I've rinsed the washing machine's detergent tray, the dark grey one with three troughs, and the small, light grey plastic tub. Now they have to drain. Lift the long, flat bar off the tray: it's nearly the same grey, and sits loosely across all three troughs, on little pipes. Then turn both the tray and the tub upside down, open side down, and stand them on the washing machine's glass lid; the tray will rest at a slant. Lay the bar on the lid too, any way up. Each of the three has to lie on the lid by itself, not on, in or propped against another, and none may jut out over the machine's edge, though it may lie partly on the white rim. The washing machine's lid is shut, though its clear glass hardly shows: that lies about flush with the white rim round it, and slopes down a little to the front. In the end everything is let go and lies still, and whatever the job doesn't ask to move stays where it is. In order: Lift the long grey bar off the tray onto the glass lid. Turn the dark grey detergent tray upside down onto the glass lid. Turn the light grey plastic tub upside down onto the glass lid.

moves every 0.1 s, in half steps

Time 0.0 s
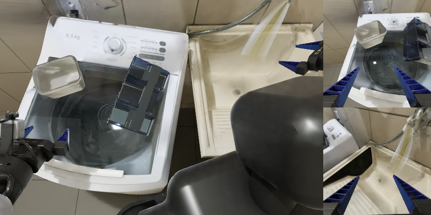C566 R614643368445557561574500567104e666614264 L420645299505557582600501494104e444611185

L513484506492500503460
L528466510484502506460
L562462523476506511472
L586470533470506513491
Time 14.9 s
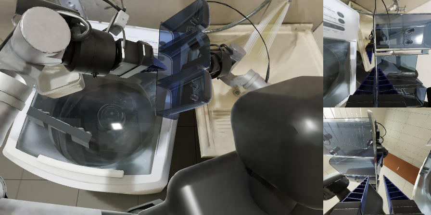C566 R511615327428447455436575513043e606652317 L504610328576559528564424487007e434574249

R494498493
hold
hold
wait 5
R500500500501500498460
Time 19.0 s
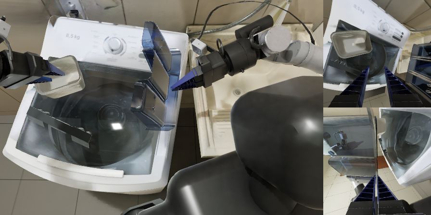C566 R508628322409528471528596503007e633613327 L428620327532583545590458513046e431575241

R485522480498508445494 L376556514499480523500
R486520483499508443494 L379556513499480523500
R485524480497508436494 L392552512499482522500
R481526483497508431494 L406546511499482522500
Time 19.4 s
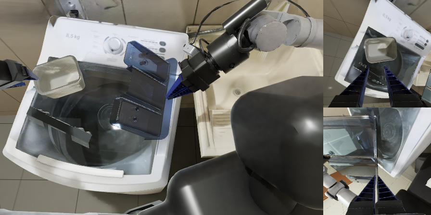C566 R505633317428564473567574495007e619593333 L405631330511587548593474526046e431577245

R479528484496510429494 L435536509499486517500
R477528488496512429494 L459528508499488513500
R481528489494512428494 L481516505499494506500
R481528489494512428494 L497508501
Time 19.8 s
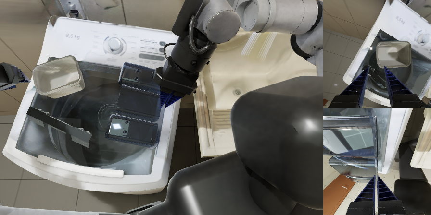C566 R502638313463589473593535488007e592582335 L397635331502588548593481532046e431578246

R483528495495512437494
R487526501497512446494
R493532510499508467494
R495540511498506484494
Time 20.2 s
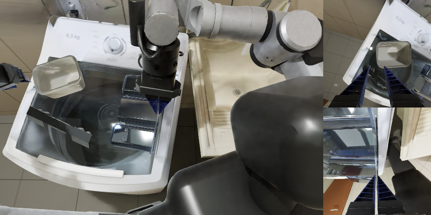C566 R499646312497596471598497481007e565582326 L397636331502588548593481532046e431578246

R503542514499504493494
R504542511
R503524508
R503510503
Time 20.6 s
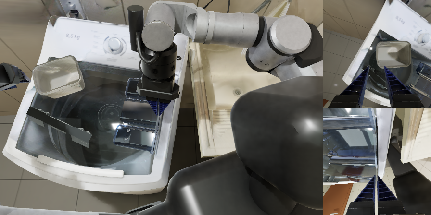C566 R500652313499595470598494480007e563586327 L397636331502588548593481532046e431578246

R500502504
R500502504
R500502504
R500502504
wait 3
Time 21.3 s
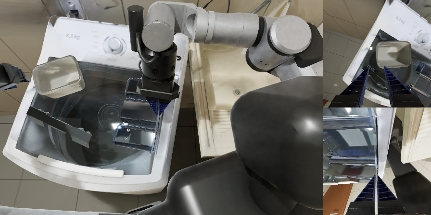C566 R500652313499596471598495480007e563586327 L397636331502588548593481532046e431578247

R501500503500500500536 L502516512
R502500501500500500536 L501532522500498500500
R501476507500500500528 L504554532
R501452513500500500509 L501566538500498500500
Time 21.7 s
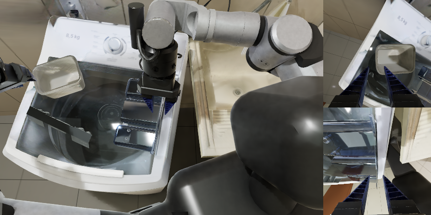C566 R500651314500596471598494480040e564586327 L398641335501588548592481533046e431580249

R511430524503500503500 L502564531
R526424531504502506500 L500554524
R568446538506504511500 L500538520
R601476537509504515500 L500530515
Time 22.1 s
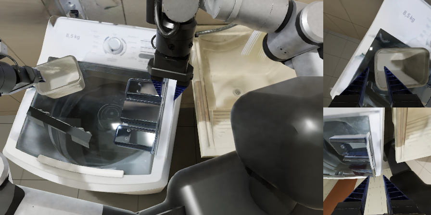C566 R510637322493596475597501477041e576579330 L398653341501588548592481533046e431584255

R622498540509502515500 L498514510
R622502535509500515500 L498504504
R610504533509502515500
R595504526508502512500
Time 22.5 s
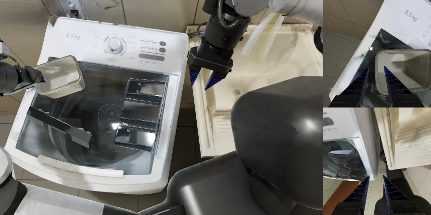C566 R533637330482597481596513475041e607580333 L398655342501588548592481533046e431585256

R571504518507502509500
R553502514505502509500
R525502507
R508500501
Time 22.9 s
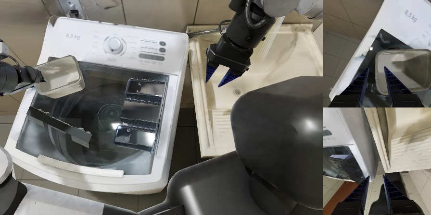C566 R542637333477596484595518474041e619581331 L398654342501588548592481533046e431585256

Re502492496
hold
hold
hold
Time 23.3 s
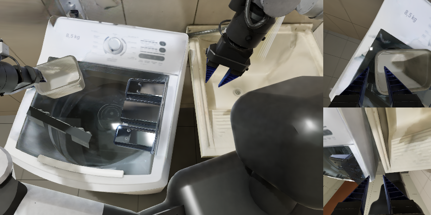C566 R542637333477596484595519475041e619580331 L398654342501588548592481533046e431585256

hold
hold
R501500498500500500540 L500500500500500500460
R501502498500500500540 L500500500500500500460
R500500500500500500540 L500500500500500500468
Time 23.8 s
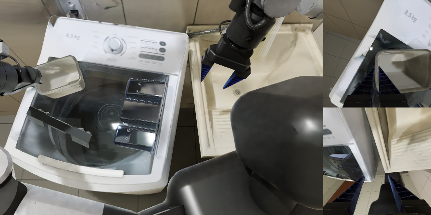C566 R542637333477596484595519475079e620580331 L398654342501588548592481533008e431585256

R499500502500500500530 L500500500500500500488
R499500502500500500518
R500500500500500500507
hold
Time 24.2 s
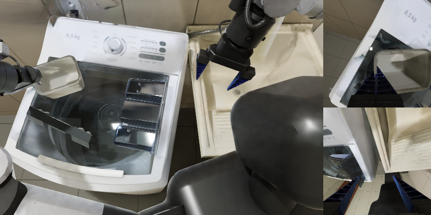C566 R542637333477596484595519475102e620580331 L398654342501588548592481533002e431585256

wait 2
L500470496
L497440492
R482482501494500513500 L523424488522500494499
R467462501489502526500 L553428479539504486499
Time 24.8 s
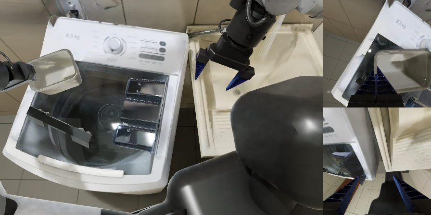C566 R541636332474595483595521475102e620580331 L399645341502585553592478533002e431582251

R434444506481504544500 L590444467546508480499
R405436507475504557500 L613452471550510480498
R388438508474504561500 L630460462553510477498
R380442505474504561500 L639466456556510476498
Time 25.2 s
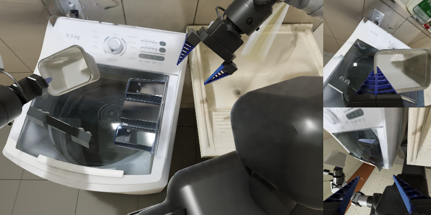C566 R520622333438571468578553467102e620588332 L422632333518554582588453511002e430583216

R376448501475504559500 L641474452557508475499
R378456499474504556500e455590524 L640476454557508475499
R391468494477502547500e450590520 L626478461552508475499
R404478491481502540500 L616478469548508475499
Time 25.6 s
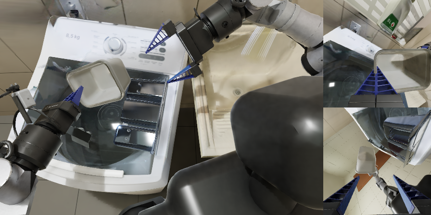C566 R496614332416538460554572455102e612603337 L447628324528515595579441486002e436600195

R430490489488502528500 L580482482538506482499e535652459
R453502488493502517500 L550486489529504484499e535630480
R478500495497502507500 L522488499517502492499
R494500498 L511496500505502498499
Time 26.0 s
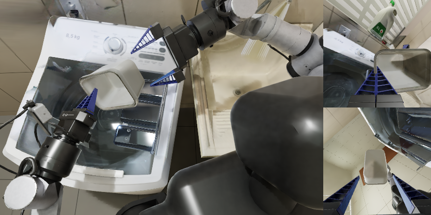C566 R487614330413527459546575452102e607610337 L456626322530497595574438474002e442620190

hold
hold
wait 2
R479506493
R458512482
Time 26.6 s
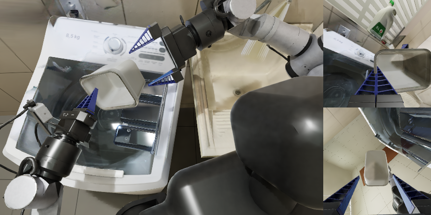C566 R485614329412527460545575451102e605610337 L456626322531497595574438474002e441621190

R441518470
R435520470
R447516472
R463514480
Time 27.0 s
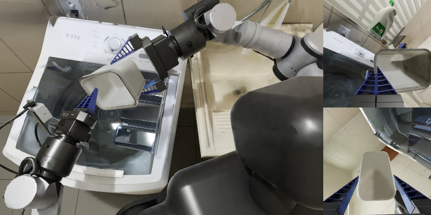C566 R474617323413526459545575451102e597611338 L456625322531497595574438474002e442621190

R482508492
R493504497
hold
hold
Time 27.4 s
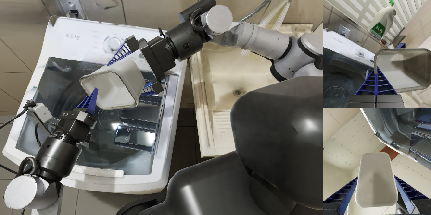C566 R472618323413527459545575451102e596612338 L456625322531497595574438474002e442621190

hold
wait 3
R500500500500500500460
R500500500500500500460
R501502498500498500460
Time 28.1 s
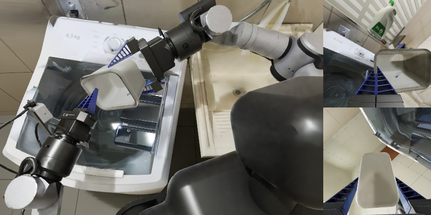C566 R472618323413526459545575451093e595611338 L456626322531497595574438474002e442621190

R501502498500498500460
R501502498500500500460
hold
hold
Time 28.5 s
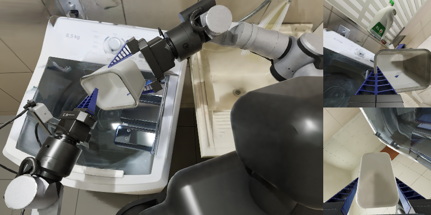C566 R472618323412526459545575451092e595612338 L456626322531497595574438474002e442621190

hold
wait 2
L500500500500500500540
L500500500500500500540
L500500500500500500534
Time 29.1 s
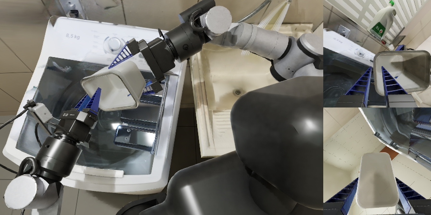C566 R472619323413527459546575451092e595612338 L456625322531497595574438474031e442621190

R499494502 L500500500500500500514
R499496502
R499496502
R499496502
hold
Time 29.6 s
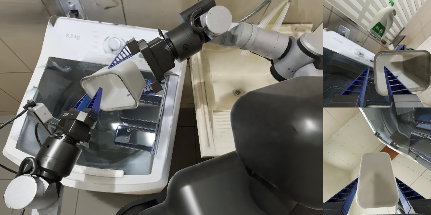C566 R472618323413527459545575452092e595612338 L456625322531497595574438474045e442620189

L490502474
L482502446
L449506428489498500500
L423504421482496501500e537472455
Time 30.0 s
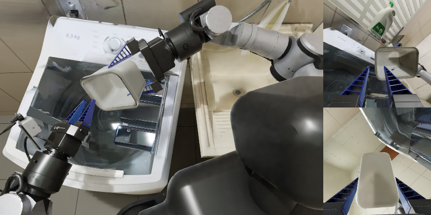C566 R472618323413527459545575451092e595611338 L450625311532500595573436475045e446617184

R508500527506498501490 L386500455470494504500e494450493
R514498554513496499490 L363492493465492505500
R497500568544486499490 L358486517465494506500
R477504562574474501490 L358490521463494504500
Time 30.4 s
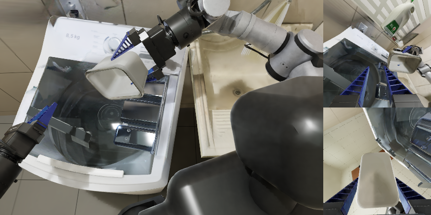C566 R473619332416536459549584476092e588607337 L425624310529524593575434494045e439603190

R457506544585472500490 L374490524465494505500
R447512532588472499490 L390492522470494504500
R440520513590470498490 L420494518477494503500e472460571
R440524509588472499490 L441498511481494503500
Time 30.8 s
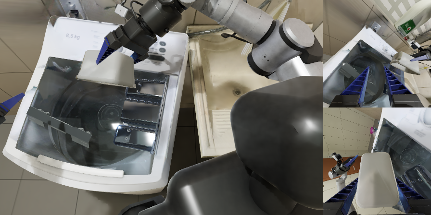C566 R462622338424559474546578541092e570594332 L406622314525543587577436509045e431591205

R436530503590470500490 L472498505491498500500
R435536498590470498490 L488500502
R435546494590468498490 L498504499
R438554493592468499490e462504477
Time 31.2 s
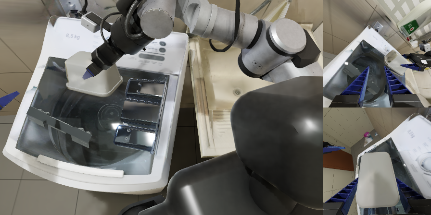C566 R448630340427568502532532589092e561589326 L404622314524545586577437511045e430589209

R449574493584470497490e473518486
R455584487575470498490
R481588498547482497490
R496578498520490498490
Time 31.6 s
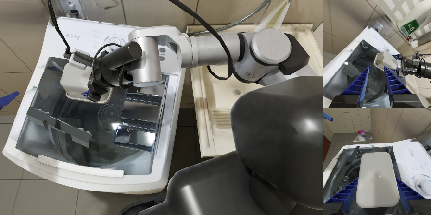C566 R441645339425564519517490598092e556593324 L404622314525545586577437511045e430589209

R503562508507498499490
R504550502
R503526499
R503512499
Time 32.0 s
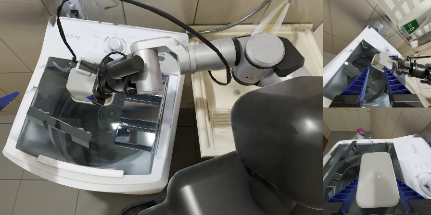C566 R441652340426564520517488598092e557596324 L404622314525545586577437511045e430589209

R501504498
hold
hold
hold
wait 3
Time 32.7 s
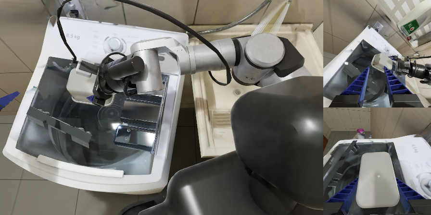C566 R441653340426564520516488598092e557596325 L404622315525545586577437511045e430589209

R500500500500500500514
R500500500500500500512
R500500500500500500511
hold
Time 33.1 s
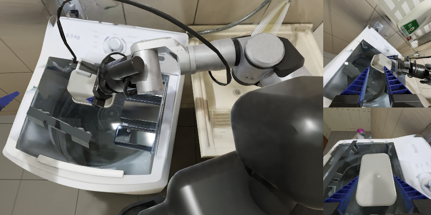C566 R441653340426564520516488598102e557596325 L404622315525545586577437511045e430589209

hold
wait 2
R518484495
R534470491
R557444485
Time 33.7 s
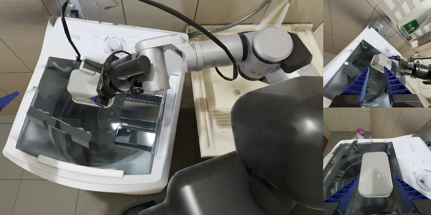C566 R446649339426564521517488598103e562593327 L404622315525545586577437511045e430589209

R569426477
R560414478
R546416479
R531430485e530482506
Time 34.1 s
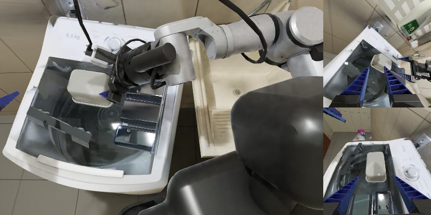C566 R457635336426564520517488598103e572584330 L404622315525545586577437511045e430589209

R521444492e519494506
R511472494
R503488499
hold
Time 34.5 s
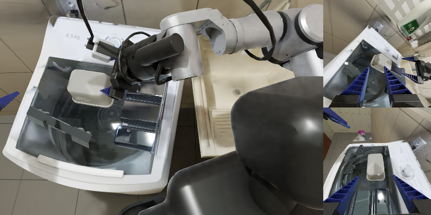C566 R460628335425563520517488598103e574583331 L404622315525545586577437511045e430589209

hold
hold
hold
hold
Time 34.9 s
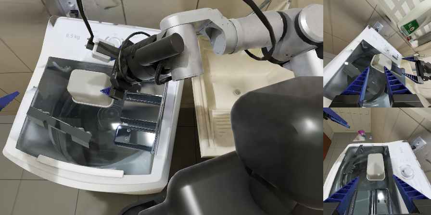C566 R460628335426564520516488598103e574583331 L404622315525545586577437511045e430589209

hold
hold
hold
hold
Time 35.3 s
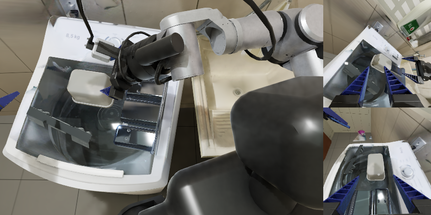C566 R460628335426564520516488598103e574583331 L404622315525545586577437511045e430589209

hold
hold
hold
hold
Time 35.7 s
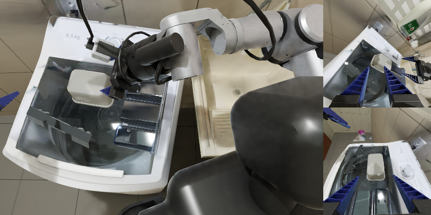C566 R460628335426564520516488598103e574583331 L404622315525545586577437511045e430589209

done
